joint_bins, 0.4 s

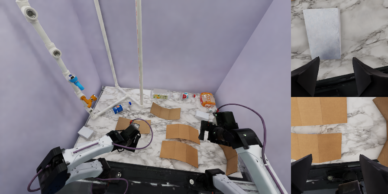R joints 10 52 62 -69 9 17, 185 -285 211, 52 -5 -85, -15 -99 -3, 89. L joints -45 61 33 -38 -13 -27, 163 172 67, 44 -13 -89, -28 -96 0, 63. Camera -130 58 851, 68 4 -73, 7 -100 2

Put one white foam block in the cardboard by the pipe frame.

128 128 128 128 128 128 255 148 133 127 138 135 142 255
